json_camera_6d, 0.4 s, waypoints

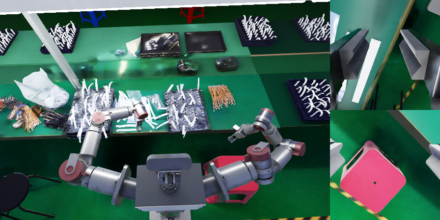R 474 168 1268, -2 24 97, 73 -66 18, 82. L -212 141 1442, -12 51 85, 37 82 -44, 34. Camera 1344, -2 -52 -85
{"right": {"position": [0.474, 0.168, 1.268], "rotation": [-0.682, -0.714, 0.159, 0.731, -0.659, 0.177], "gripper": 0.082}, "left": {"position": [-0.212, 0.141, 1.442], "rotation": [0.922, -0.264, 0.283, 0.370, 0.819, -0.439], "gripper": 0.034}}

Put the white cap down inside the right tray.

{"right": {"position": [0.474, 0.168, 1.268], "rotation": [-0.683, -0.713, 0.159, 0.730, -0.660, 0.178], "gripper": 0.082}, "left": {"position": [-0.121, 0.149, 1.439], "rotation": [0.800, -0.519, 0.300, 0.599, 0.675, -0.431], "gripper": 0.035}}
